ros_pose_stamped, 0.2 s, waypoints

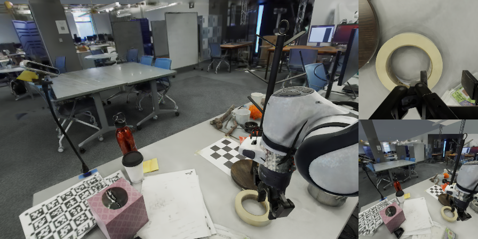R 552 86 78, -2 -1 -100, -84 55 1, 52. Camera 440 469 542, 70 -55 -46, -64 -77 -6
pose: {position: {x: 0.5524, y: 0.0864, z: 0.0778}, orientation: {x: 0.476, y: -0.879, z: 0.000, w: 0.009}}
gripper: {position: 0.0516}

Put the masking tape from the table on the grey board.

pose: {position: {x: 0.5586, y: 0.0893, z: 0.0763}, orientation: {x: 0.485, y: -0.874, z: 0.000, w: 0.004}}
gripper: {position: 0.0522}
